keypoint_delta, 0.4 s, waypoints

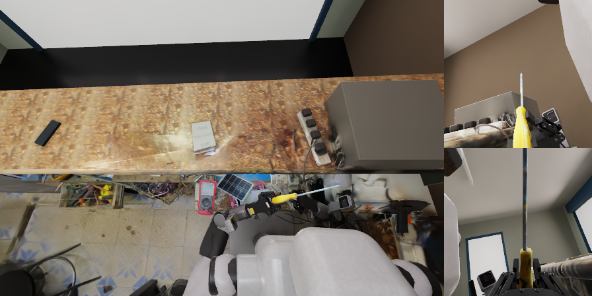R 208 715 76, -75 -63 20, 8 22 97, 19. L 170 750 74, 81 -53 26, 41 19 -89, 25. Camera 1074, -5 94 35, 100 6 0

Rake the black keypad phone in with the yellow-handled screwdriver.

R500500501498494475502506526 L501500499490495523510505478
